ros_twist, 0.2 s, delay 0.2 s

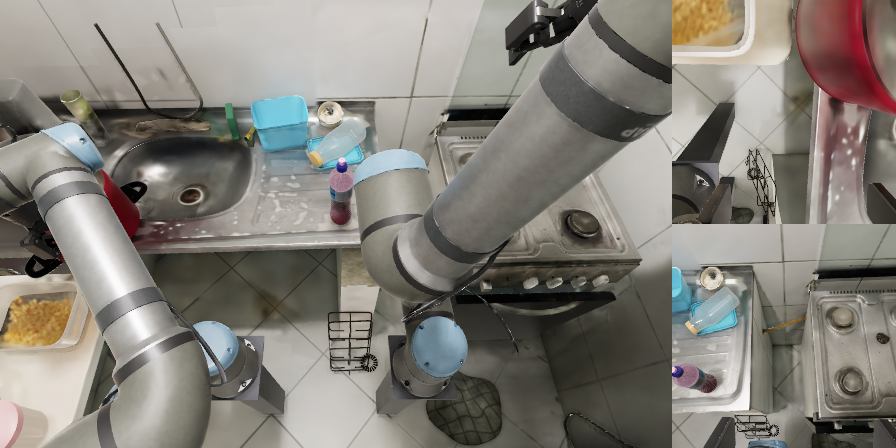R 263 -313 669, 48 -1 -88, -1 -100 1, 88. L 195 502 324, 13 -10 -99, 99 6 12, 88. Camera -196 -25 981, 53 0 -85, 0 -100 0

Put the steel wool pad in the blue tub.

right_twist: {linear: {x: 0.000, y: 0.000, z: 0.000}, angular: {x: 0.00, y: 0.00, z: 0.00}}
right_gripper: {position: 0.088}
left_twist: {linear: {x: -0.040, y: -0.164, z: 0.090}, angular: {x: 0.10, y: 0.10, z: 0.04}}
left_gripper: {position: 0.087}
